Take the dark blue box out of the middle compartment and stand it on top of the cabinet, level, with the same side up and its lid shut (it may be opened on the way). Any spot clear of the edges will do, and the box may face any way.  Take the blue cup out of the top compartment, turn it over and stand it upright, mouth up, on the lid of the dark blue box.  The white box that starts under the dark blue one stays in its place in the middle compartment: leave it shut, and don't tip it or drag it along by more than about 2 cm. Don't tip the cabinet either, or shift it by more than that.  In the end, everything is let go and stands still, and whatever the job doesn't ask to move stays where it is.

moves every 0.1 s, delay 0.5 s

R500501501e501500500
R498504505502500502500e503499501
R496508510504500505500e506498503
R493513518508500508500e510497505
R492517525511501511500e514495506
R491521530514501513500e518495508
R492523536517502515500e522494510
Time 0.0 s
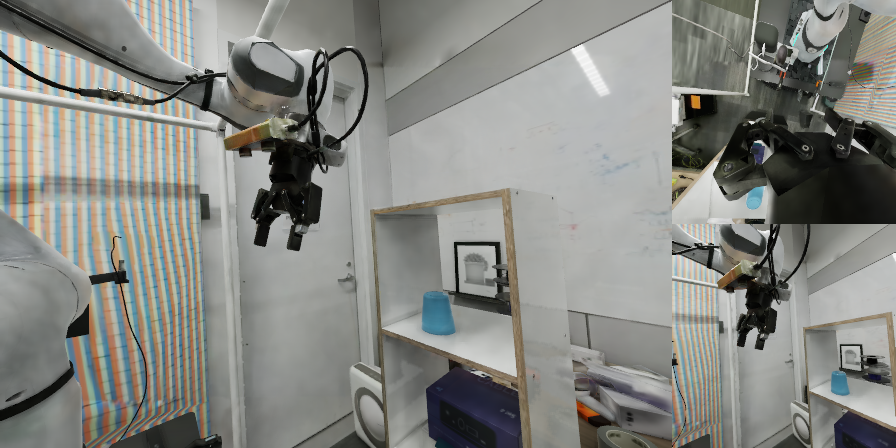C498 R476510350476596485423491564088e389440304

R492524541519503516500e526494512
R493524546521504517500e529494513
R495523549523506518500e532494515
R497522552524508518500e534495516
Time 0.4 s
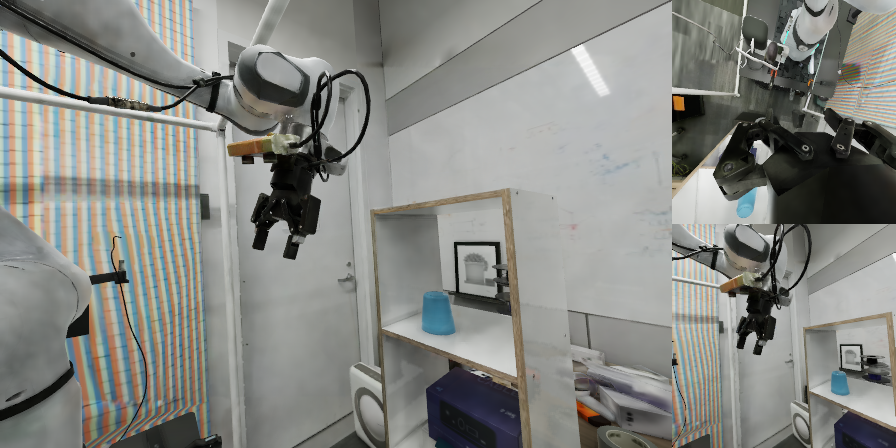C498 R473513355468594491425481564088e391439305

R502520553525511518500e536496517
R507518554526514518500e538497518
R514517554526517518500e540499519
R522517551526520517500e541500520
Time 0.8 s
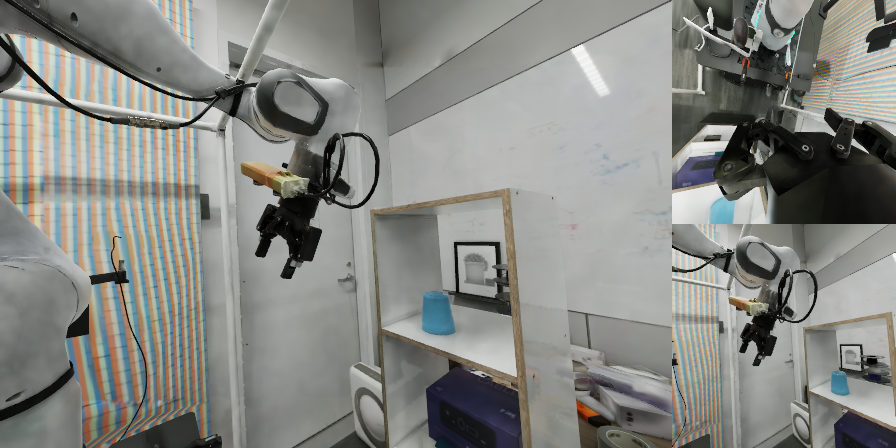C498 R469519367452587509433457561088e397438309

R530518548525522515500e542502521
R539520543523525513500e542504522
R547523537521528512500e542506522
R554526530519530510500e541508522
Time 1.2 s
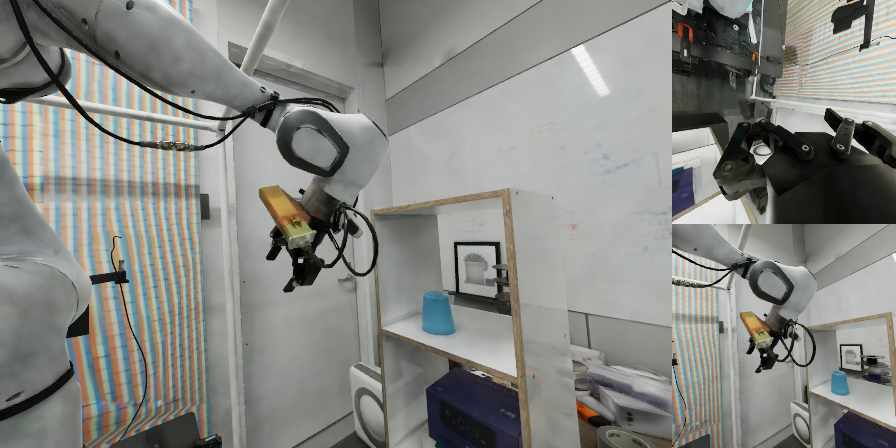C498 R469525385438567540455427552088e409436315

R560531520517532509500e541510522
R566535509514534507500e540512521
R570540499512536506500e538513521
R571544489509536504500e536515520
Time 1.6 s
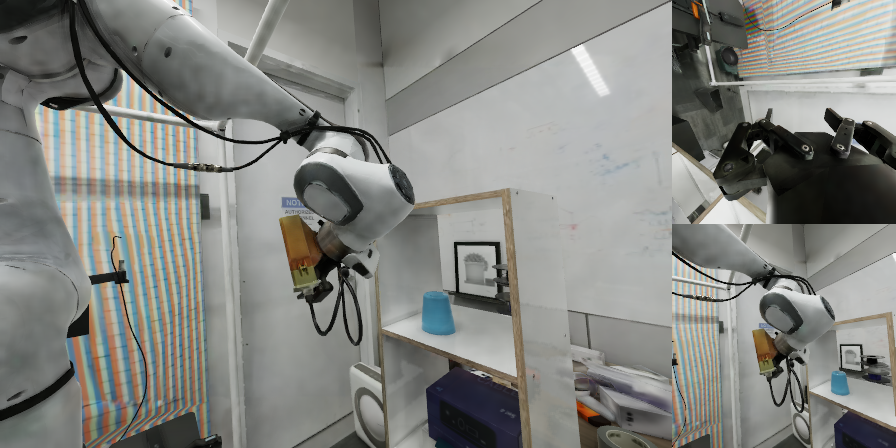C498 R478530400442543569481410540088e421437321

R569548481505536503500e534516521
R565552473502535502500e532516520
R561553466500534501500e530517519
R556553459498532500500e528517518
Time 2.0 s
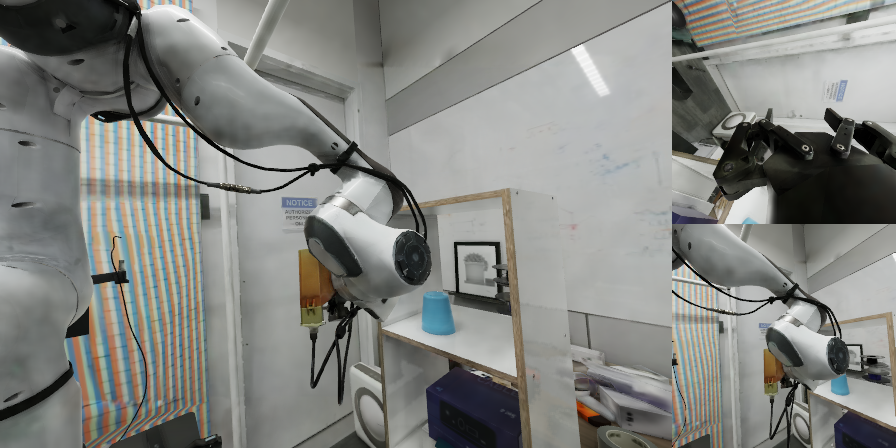C498 R497539405468525591502404527088e432440328

R551552453496531500500e526517517
R545550449494529499500e523517516
R538547449493527499500e520516515
R531542450492524499500e517515514
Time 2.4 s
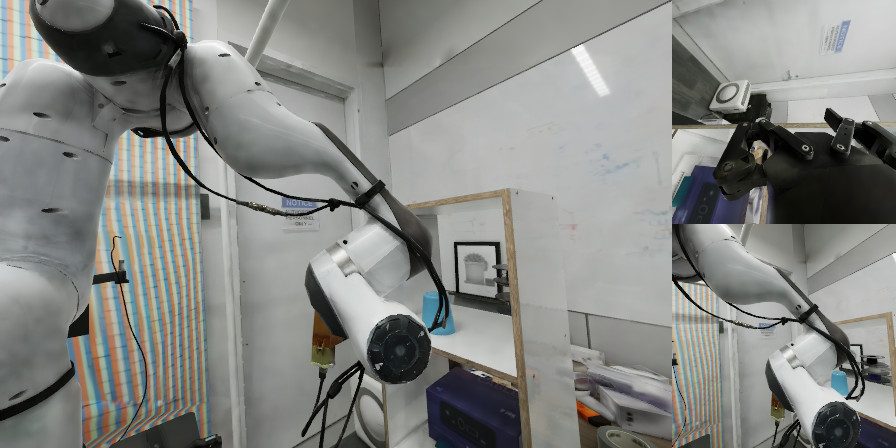C498 R517554399503520598515403519088e442445333

R525537453492521499500e515513512
R520532458493518499500e512512510
R515526464494515499500e510510509
R511520471494511499500e507507507
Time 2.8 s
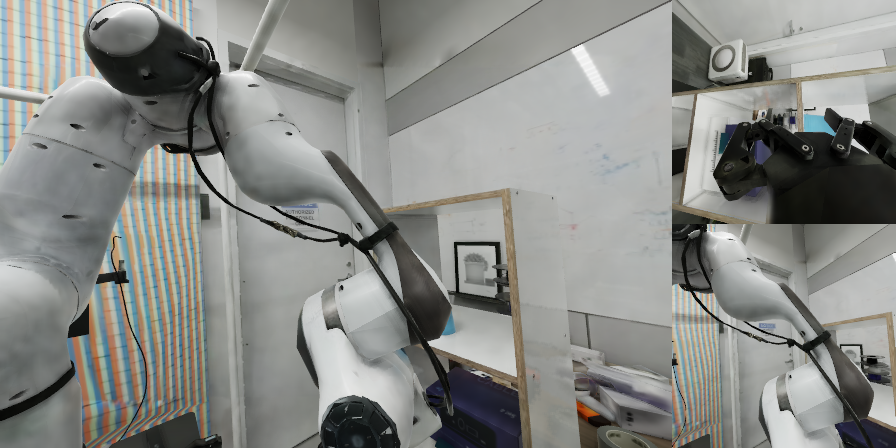C498 R533569384534523591522404517088e450450338

R507513480495508499500e504504505
R504506488497504499500e500501503
R502502494498503499500
R501500497
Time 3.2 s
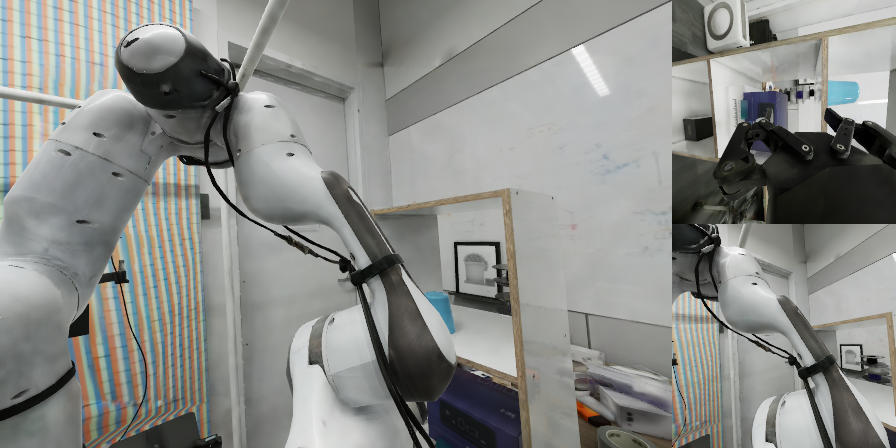C498 R539578372550528582525405517088e454454341

R501500498
hold
R500500498
R500500498
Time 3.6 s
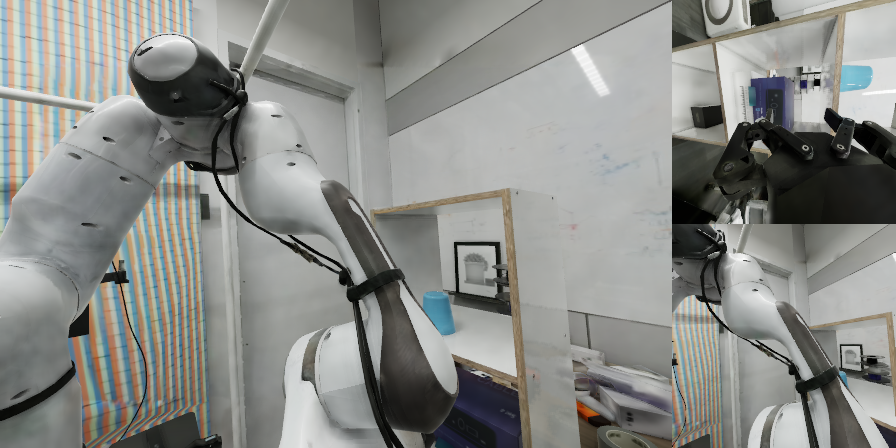C498 R541582366555530578526405518088e456456342

hold
hold
hold
hold
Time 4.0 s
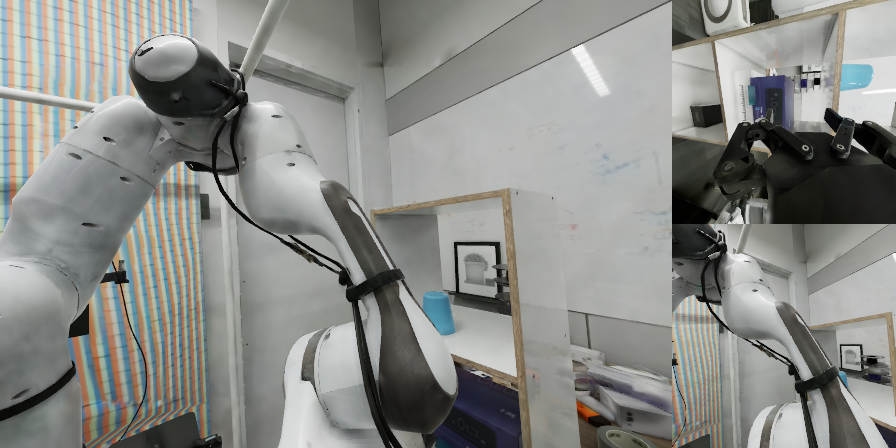C498 R542582366556530577526405519088e456456342

hold
R499508511503499499460
R499518522506499497460
R498527533508498496460
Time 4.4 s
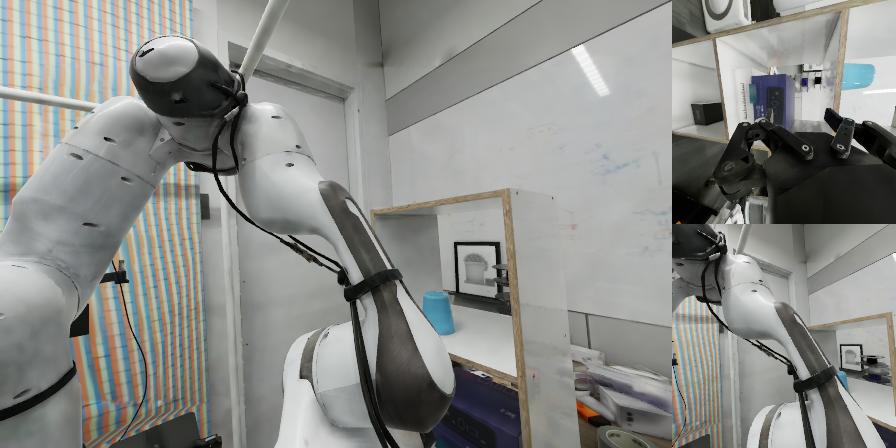C498 R542583366557531576526405519088e456456343

R498537538510498496460
R500541539510497496460
R504542537511497496460
R508539535511497496460
R511536533510498497466
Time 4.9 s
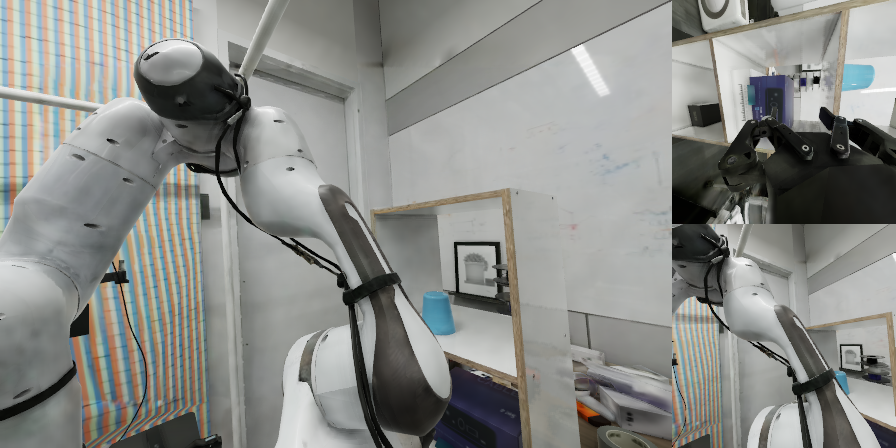C498 R541584370558527577524404516064e458459345

R515529529508498498476
R518522526506499498486
R518513521505499498500
R517508516505499499500
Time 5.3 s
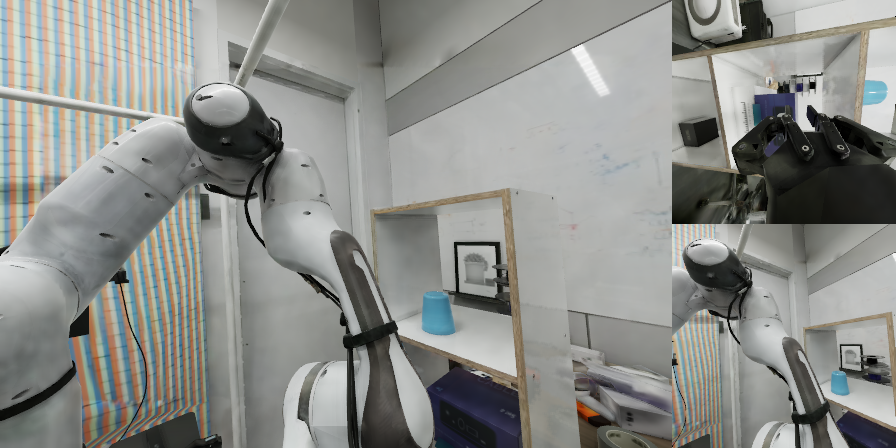C498 R539594382557519580520403509024e465468352

R512506510504499500500
R508505505504500500500
R506505503503500501500
R504506502503500501500
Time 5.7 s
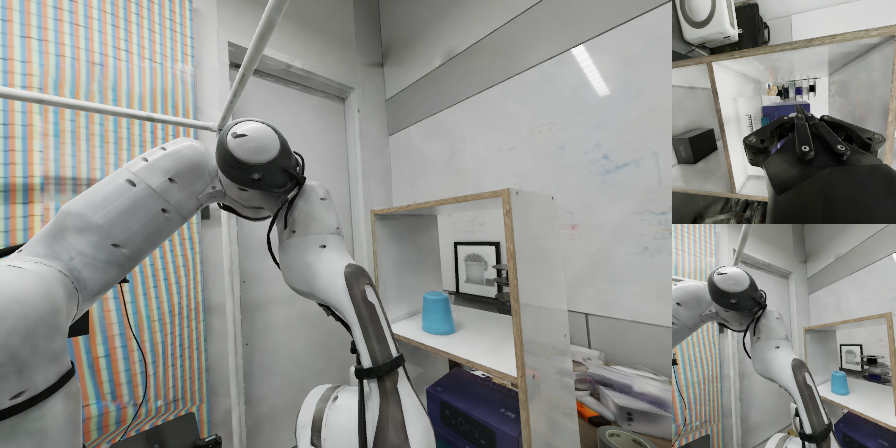C498 R542601390557515581519402505000e469477356

R504505502503500501500
R504505502503500501500
R503505502503500501500
R502504501
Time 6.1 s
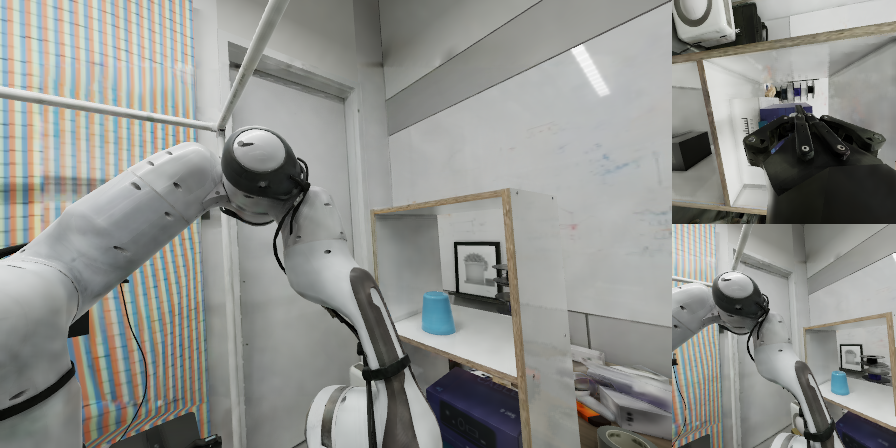C498 R544601392556514581517402505000e470479356

R501501501
hold
R499497501
R499497501
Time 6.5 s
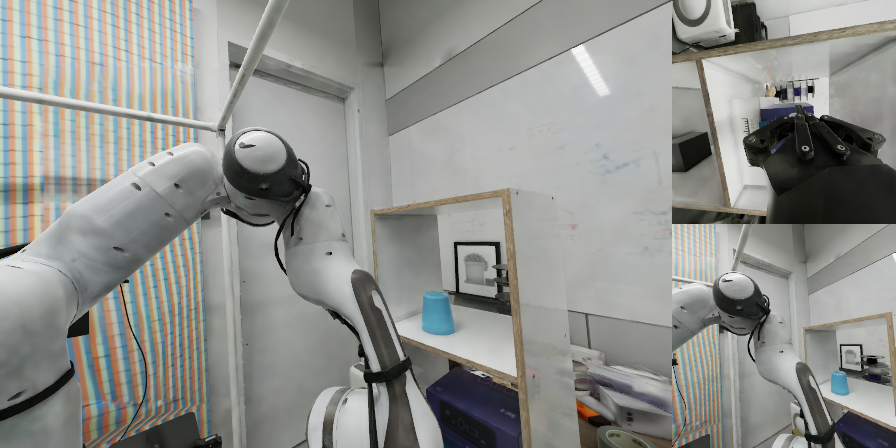C498 R544602392557513581518402504000e471480356

R499498500
hold
hold
hold
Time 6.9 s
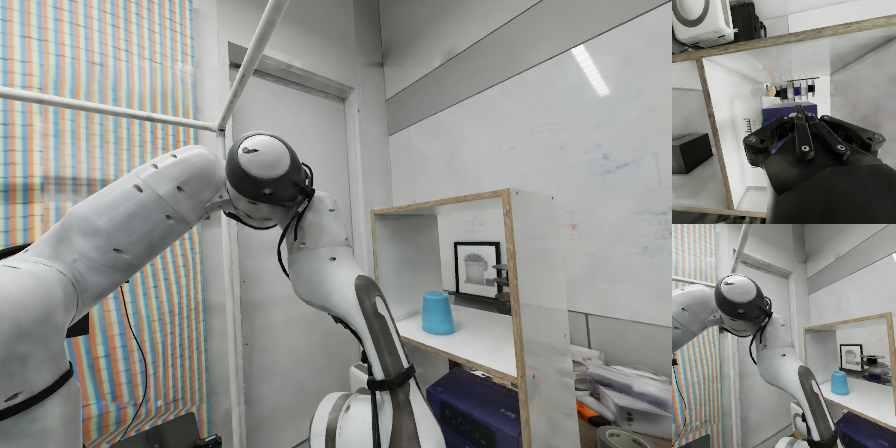C498 R545603392557513582518402503000e472481355

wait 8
R503499503
R508498507
R512497512
R516498516
R517500520
R518504522
R519506524
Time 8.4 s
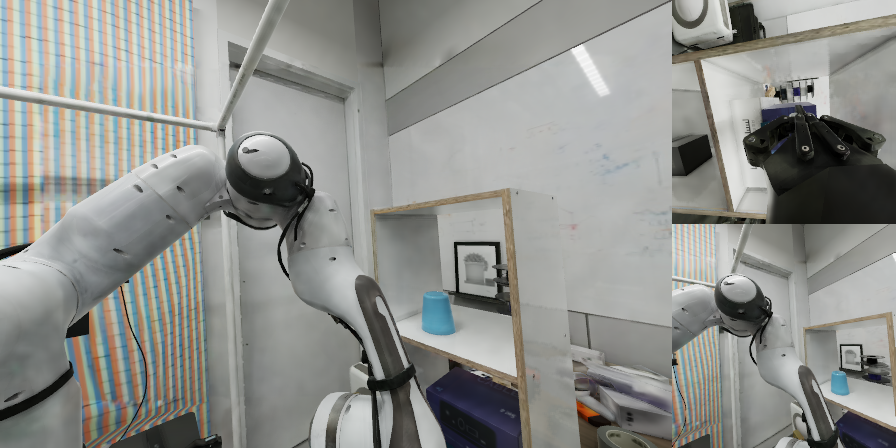C498 R545603392556512582518402502000e472481355

R520507524e502505502
R521508524498502501500e503506501
R522508523499503501500
R524508521499503501500
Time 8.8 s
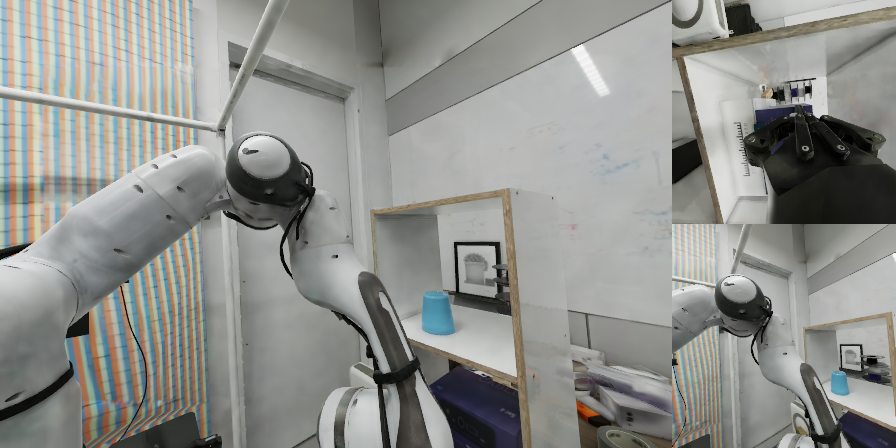C498 R548600395555510583517401501000e472481356

R524509519499504501500
R524510519499504501500
R524510520499503502500
R519510515499503502500e506511499
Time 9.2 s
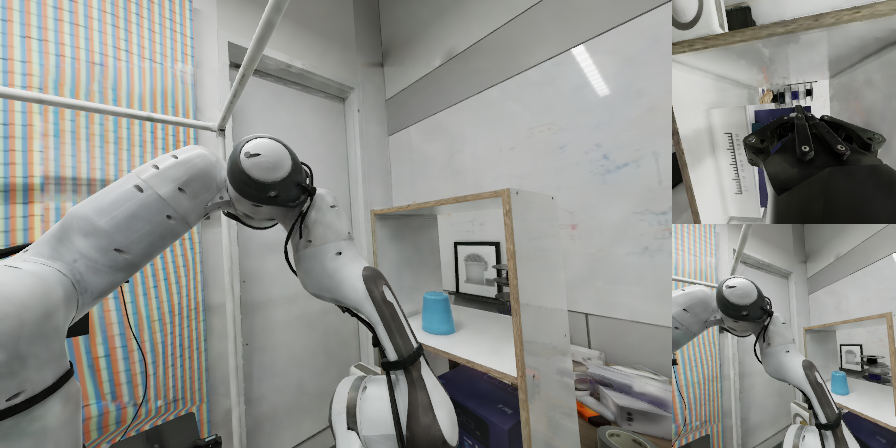C498 R552600403554511583517402502000e471481357

R514510511499503501500e505509499
R504505504499503501500
R497500499499503501500
R490491502499503501500
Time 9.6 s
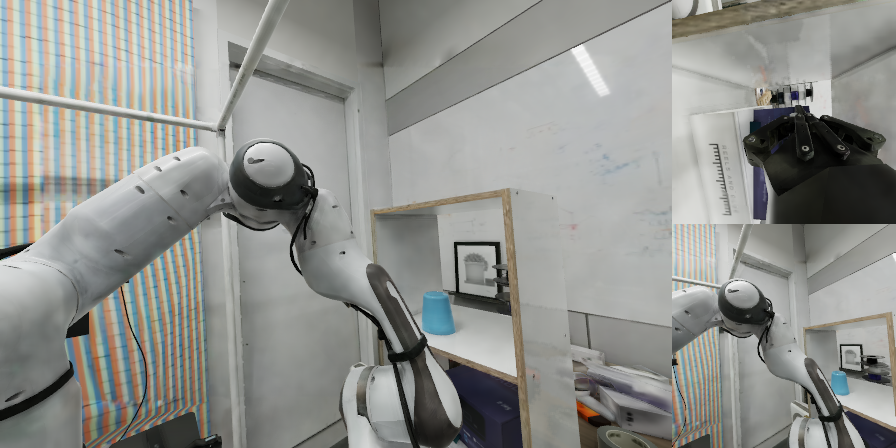C498 R556600407554511583517401502000e472482357

R484482507499503501500
R485482507499503501500
R489485506498503500500e491479493
R493492503497503500500e494485494
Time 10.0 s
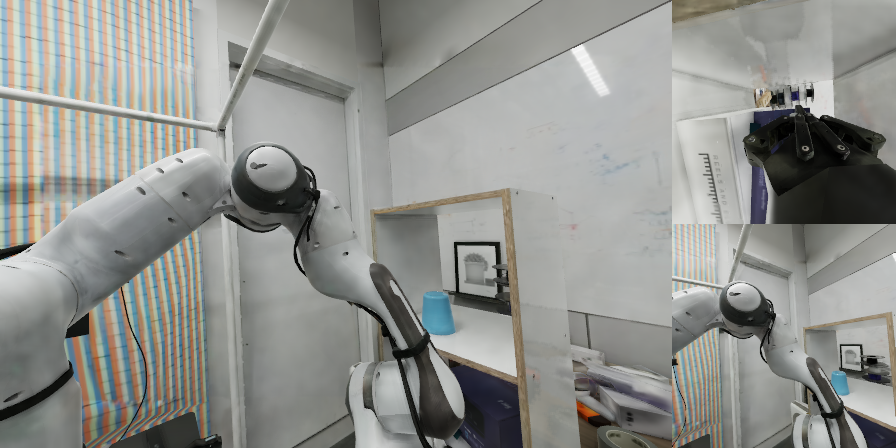C498 R558600410554511583518402502000e472483357

R495497501497503500500
R496500500497503500500
R497501499497503500500
R498500499498503499500
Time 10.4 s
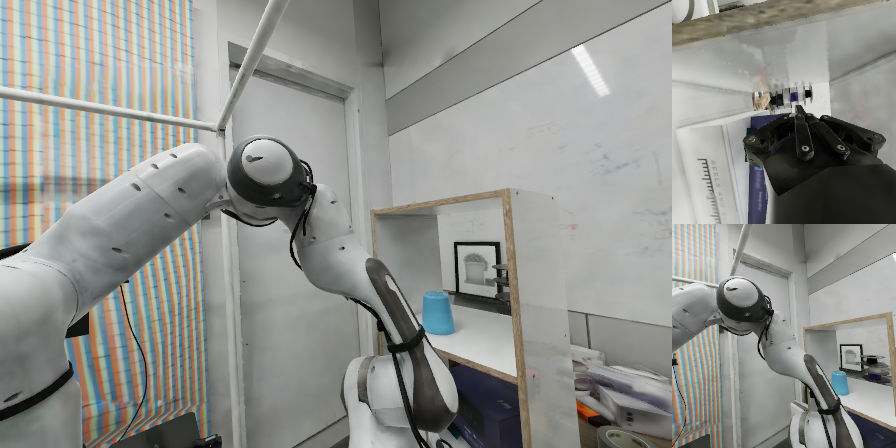C498 R556596411554511583519402500000e471480357

hold
hold
hold
hold
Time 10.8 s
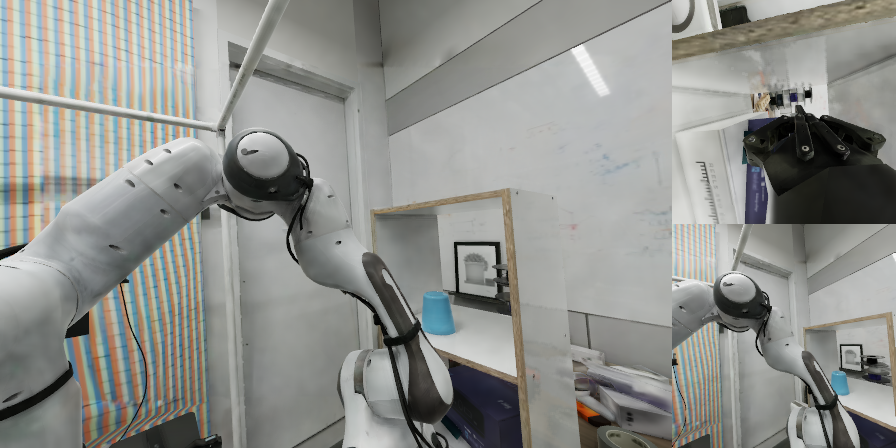C498 R554595412555512583519402502000e470478356

hold
hold
hold
R503501503
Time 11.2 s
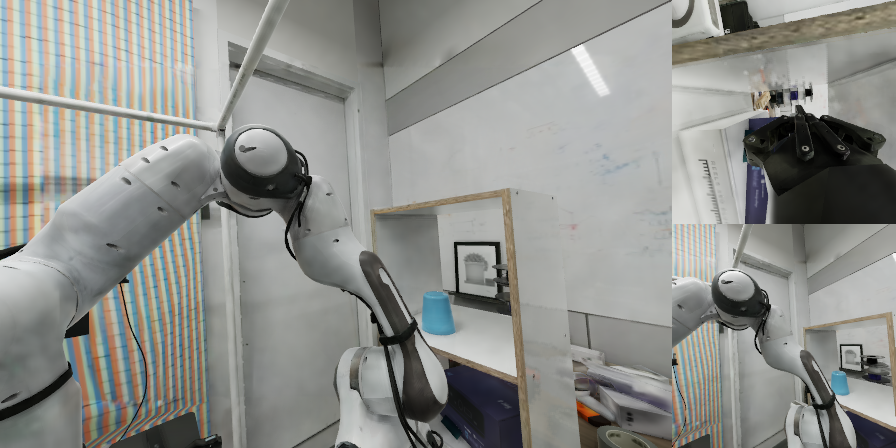C498 R554595412556512582518402502000e469477355

R504501505
R505501506
R507502508
R509502510
R509503510
R510504511e506507498
R510505511e507508497
R510505510
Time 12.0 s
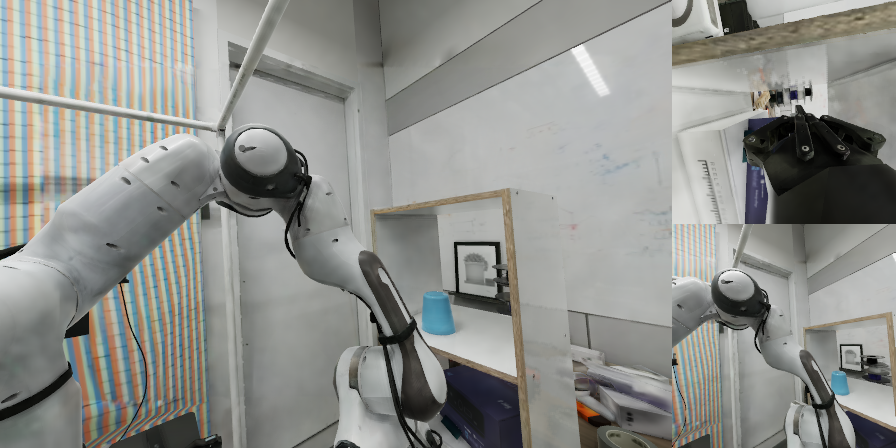C498 R554595412557512581518402502000e469476355

R511505509
R511506509
R510508509
R511509509
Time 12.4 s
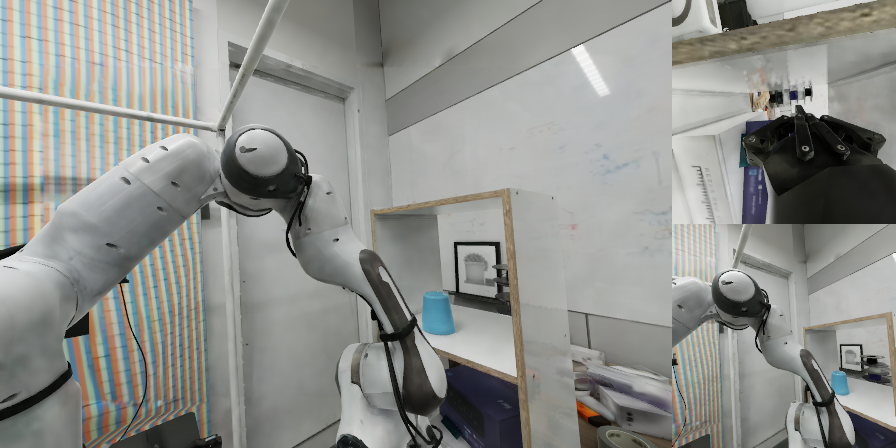C498 R555594414557512581518402502000e469477355

R512510508
R513510505e510514497
R514510502e511514495
R513510501
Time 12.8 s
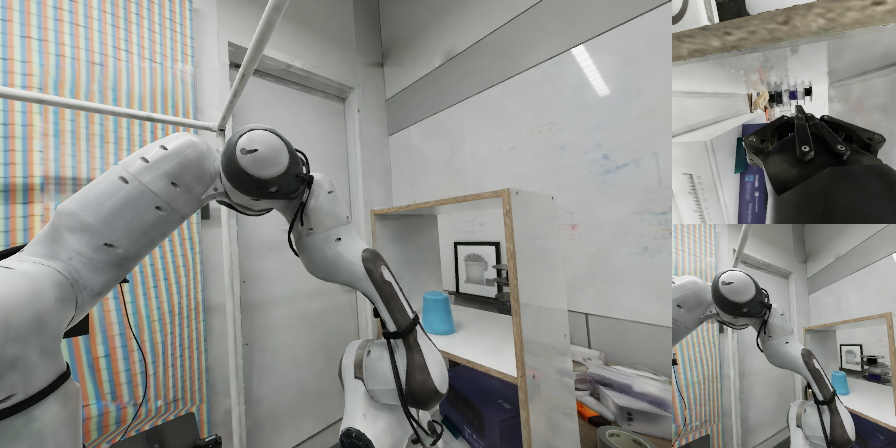C498 R557594416557512581518402502000e470477354

R512510499
R511511500
R511511499
R513511497
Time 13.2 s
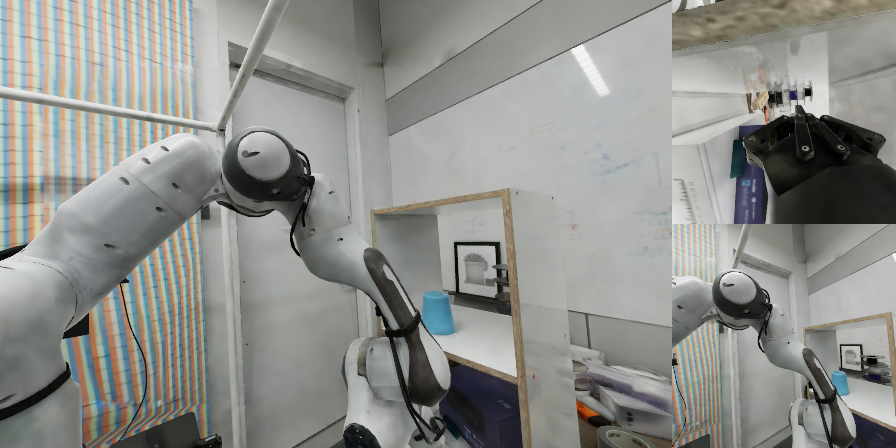C498 R559594417558512581518402502000e471477354

R515511495
R516510494
R518510492
R520510490
